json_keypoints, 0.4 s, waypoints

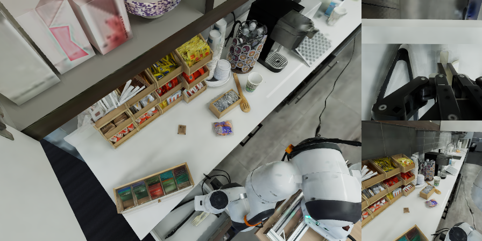R 326 368 -123, -3 1 -100, -100 -4 3, 9. Camera 390 517 1037, 33 -29 -90, -65 -76 0
{"arm": {"points": [329.8, 367.6, -3.4, 340.7, 368.8, -123.7, 312.0, 367.8, -122.9]}}

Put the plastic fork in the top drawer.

{"arm": {"points": [330.5, 371.6, -13.9, 340.2, 372.4, -133.9, 320.2, 371.8, -133.9]}}
